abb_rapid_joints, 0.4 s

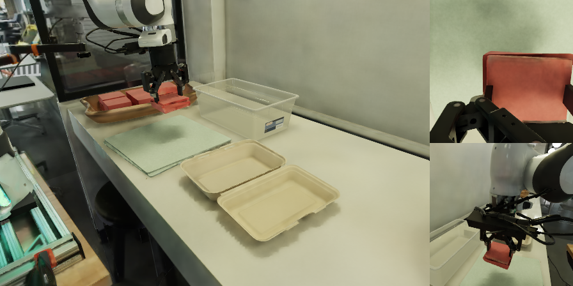R joints -49 13 54 -140 -23 147 119, 482 57 131, 2 -2 -100, 99 -10 2, 77. Camera 25 -689 409, 58 68 -45, 75 -66 -5
MoveAbsJ [-49.1,13.0,54.3,-140.2,-23.4,147.1,119.4], vmax, fine, tool0;
g_MoveTo 77.0;

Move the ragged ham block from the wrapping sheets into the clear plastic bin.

MoveAbsJ [-42.3,23.9,49.4,-123.8,-27.9,137.1,119.8], vmax, fine, tool0;
g_MoveTo 36.7;
